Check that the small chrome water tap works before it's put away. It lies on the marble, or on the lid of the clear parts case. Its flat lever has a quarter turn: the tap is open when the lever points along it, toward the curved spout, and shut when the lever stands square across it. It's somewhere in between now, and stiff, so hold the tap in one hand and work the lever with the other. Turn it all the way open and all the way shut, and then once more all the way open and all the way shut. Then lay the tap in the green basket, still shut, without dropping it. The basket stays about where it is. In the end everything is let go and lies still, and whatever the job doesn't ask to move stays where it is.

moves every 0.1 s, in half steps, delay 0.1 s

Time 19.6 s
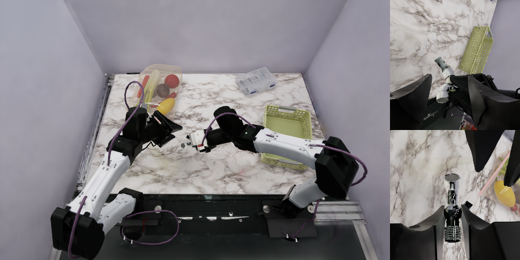C559 R494691347411545500474448581024 L477681358557558558554420527056

R476468513574494525490 L508490490470544481500
R476466515569496524490 L512492490474540480500
R479462518561498523490 L514492489479534484500
R482458522555500522490 L517490491481532483500
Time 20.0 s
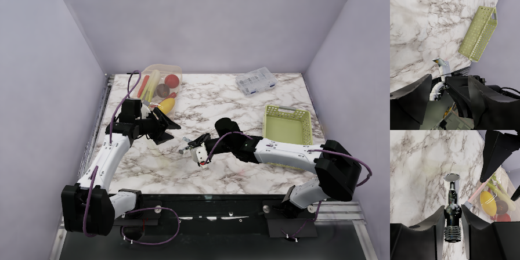C559 R491693343408540502471430565024 L476684359569561539552421533056

R484456523551502521490 L517488495481530483500
R488458523544504518490 L516488499483528485500
R490460524535506516490 L516490497483524485500
R495462525527506515490 L515488495485522486500
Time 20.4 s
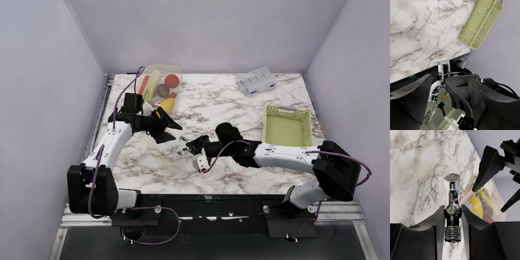C559 R490692343407536503471421554024 L478685359575561524552422536056

R495464527523508514490 L512484498492516487500
R496468525521508512490 L508482499496512491500
R498470525518508511490 L506480499501508492500
R498474523516508511490 L504480501501506492500
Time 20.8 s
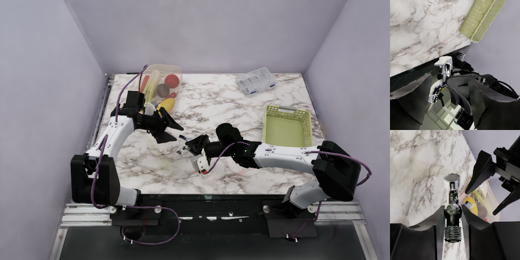C559 R490691344406534506473418551024 L479686358577561518552423537056

R497476517512506510490 L505480503501506492500
R496480513509504506490 L505480503501506494500
R497486507505502505490 L503484504501504494500
R499492504 L502492502
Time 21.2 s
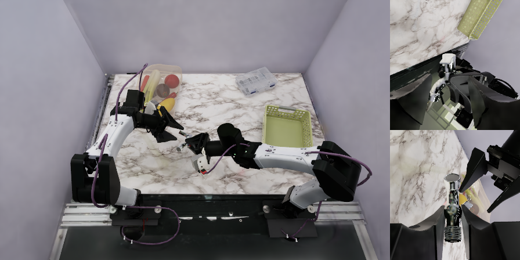C559 R489688346405531510477414546024 L480683359579559517551421535056

hold
hold
R499502496
R499502496
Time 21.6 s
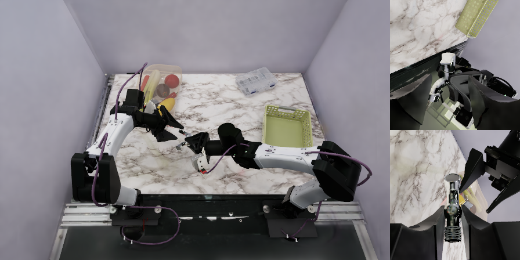C559 R489687346405529510478414546024 L480683359580558516550421536056

hold
hold
L506512509502496502490
L513524516504494501490
L524534520504492501493
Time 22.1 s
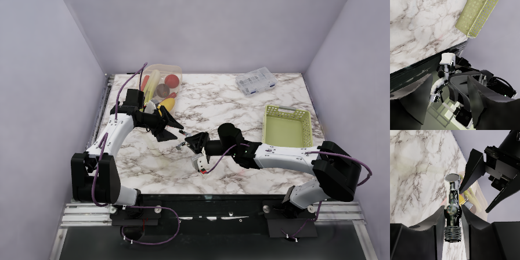C559 R489687346405529510478414546024 L480683360580557518549420535047

L528544519502490502500
L525540516500490502500
L521534516503490504500
L519530517503490504500
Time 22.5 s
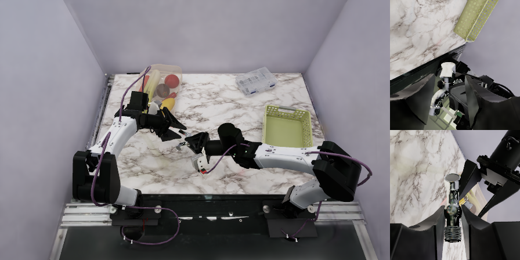C559 R489687346405529510478414546024 L483687361580556520547419536047

L516526511503492504500
L511524506501494504494
L505520505499494504494
L503520504499496504495
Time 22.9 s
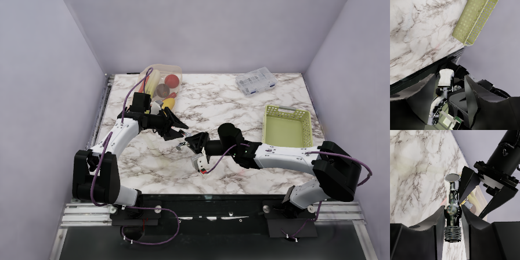C559 R489687346405529510478414546024 L485687363580555522546419535041

L504522501499496504500
L504520499
L502518500
L502510500498498502490
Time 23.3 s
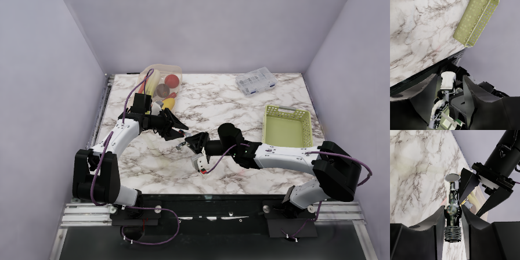C559 R489687346405529510478414546024 L485690363579557522547420536041

L500504502500498502490
L500500500500500502493
hold
hold
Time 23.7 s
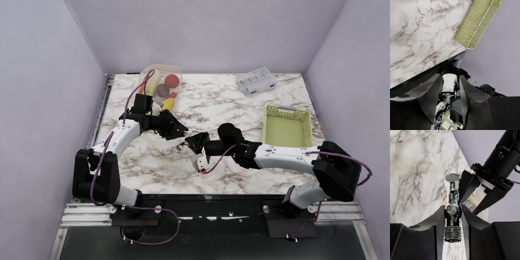C559 R489688346405530510478414546023 L485690363579557524548420536031

hold
L499500496500502500470
L499500496500502500470
L500500498500502500482
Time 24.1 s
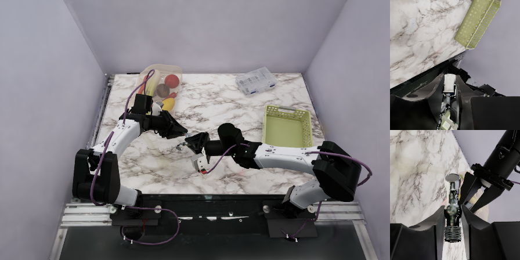C559 R489688346405530510478414546023 L485690363578557524548420536016

L500498498500502498485
L500498498500502498485
L500498498500502498485
R500500500499502506490 L499500496498498490490
R500500500500506512490 L499502496499494482490
R500498502500510520490 L499504494498488468490
R499490508503516528490 L498496498501482459490
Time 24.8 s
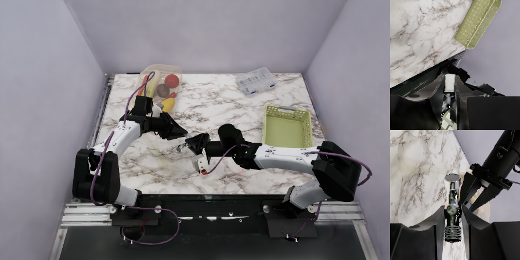C559 R490690344405529509478415548024 L486693361580555522544420540016

R495478517507520535490 L495484507505478452490
R492468524511522539490 L493474518511476451490
R491466528512524541490 L494470521511474449490
R493464528512526543490 L496468521513474449490
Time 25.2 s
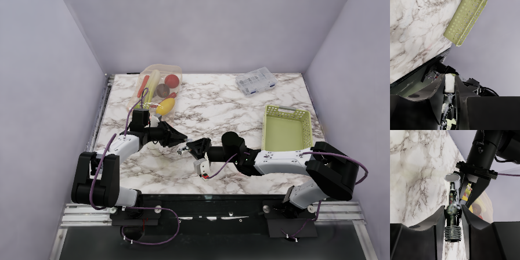C559 R490692343403520512489414550023 L485697359587539529523414546016

R495460527510526541490 L498462523514478455490
R495460525509524537490 L500460522513482463490
R496458523510518531490 L500454522513488473490
R495460519509514525490 L499456518515492481490
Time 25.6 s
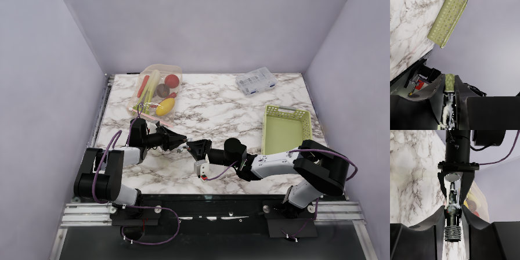C559 R490691344403509521502413548023 L484697360589524538504412547016

R496470513508510519490 L498464513512494488490
R496478509505508513490 L498474509509496492490
R495484507502506512490 L498478509509496494490
R497484507502506512490 L498478509507496495490
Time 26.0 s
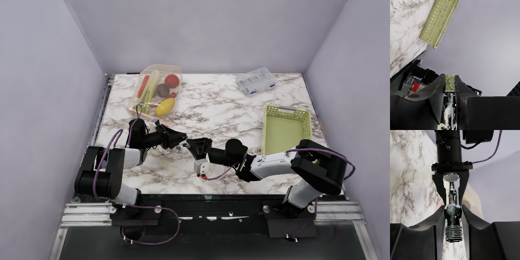C559 R489689345403504523507412546024 L484695361589521540501411545016

R497486507502504510490 L497480507507496495490
R499490504499504506490 L499484504506498497490
R501494504 L499490504
L500492502
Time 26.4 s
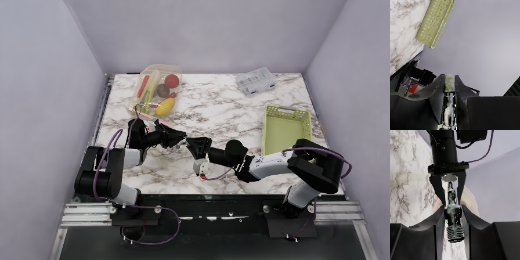C559 R489687346403500524511411545024 L484694361589519541498411545016

L500494502
L500494502
L500494502
L500494502
L500494502
L500494502
L500494502
L500494502
L500494502
L500496502
L500496502
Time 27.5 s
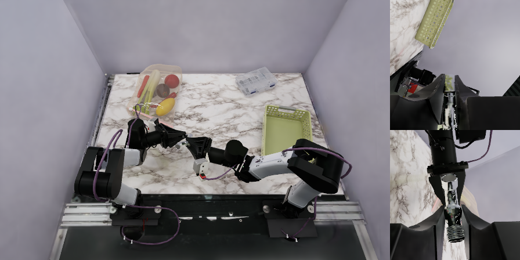C559 R489687346403500524512412545024 L484693361589518541498410544016

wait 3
R500504500
R500504500
R500506500501496492490 L500498502502504510490
R500506500499494484490 L501496504502510520490
R500508498500488476490 L501494506503516536490
R499516494500482467490 L501498504500522545490
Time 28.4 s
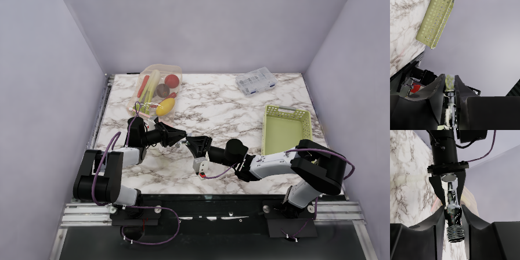C559 R489683347403500526512412546024 L484690363589521540504409541016

R497534486500476457490 L499514496496524554490
R496552476499470449490 L497532486491524559490
R497560470498466445490 L496542478487524561490
R496562466498464445490 L497544474483524562490
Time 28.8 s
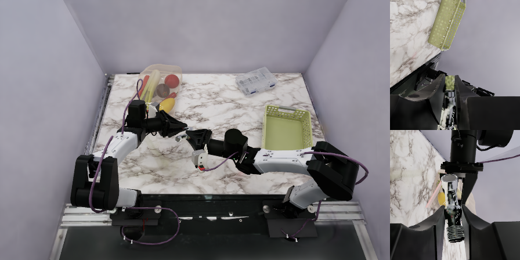C559 R489680350404512523500412547024 L485684366585539534528409532016

R498562466498462445490 L499546472479526563490
R499562464498462447490 L498546470475526562490
R501558461499460449490 L498544466473524562490
R501554459499458451490 L497542460472522560490
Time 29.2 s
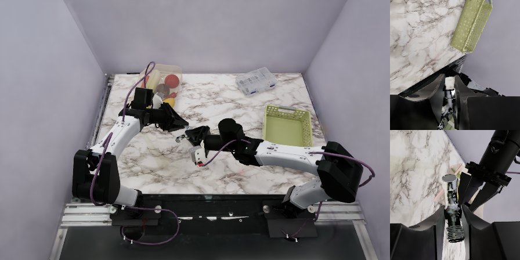C559 R489682351406531517481415550024 L487683368575560528555420523016

R501552461499458451490 L494540458470520560490
R499550462501456453490 L491540461471520562490
R498550466501456453490 L489542463469518565490
R497552464500454455490 L487544462470516567490
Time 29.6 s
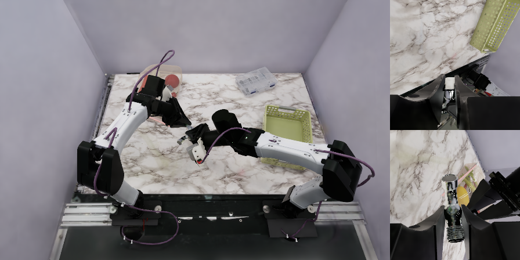C559 R490682350413549509462422549024 L490682369560577522576436514016

R495548462499456462490 L482544459470512558490
R495544462500458469490 L478542457471508550490
R493538463500462480490 L476542458470504536490
R493536465500466488490 L476540458471502528490
